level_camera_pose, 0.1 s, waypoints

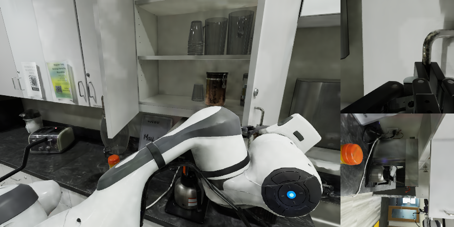R 281 203 493, 37 12 92, -93 0 38, 9. Camera 778, 0 30 96, 100 0 0
R570551373537512592407500538009

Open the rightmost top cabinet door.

R569551371537513592407499537049
